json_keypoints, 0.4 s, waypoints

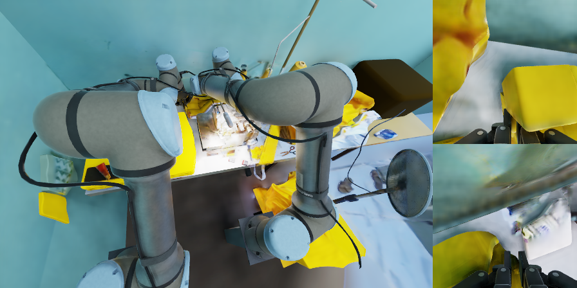R 757 -269 49, 14 -24 -96, -34 -92 18, 12. L 724 -25 47, 17 -21 -96, 10 -97 22, 9. Camera 69 4 740, 46 -19 -86, -22 -97 10
{"right": {"points": [740.1, -240.1, 164.6, 762.5, -254.2, 46.4, 751.4, -284.2, 52.3]}, "left": {"points": [704.2, -0.7, 162.8, 725.7, -39.6, 50.4, 722.9, -11.4, 43.9]}}

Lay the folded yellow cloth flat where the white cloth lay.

{"right": {"points": [737.7, -234.0, 169.7, 758.5, -252.6, 52.6, 752.9, -271.4, 56.3]}, "left": {"points": [702.9, -1.1, 162.2, 724.6, -36.8, 49.2, 723.1, -17.4, 44.6]}}
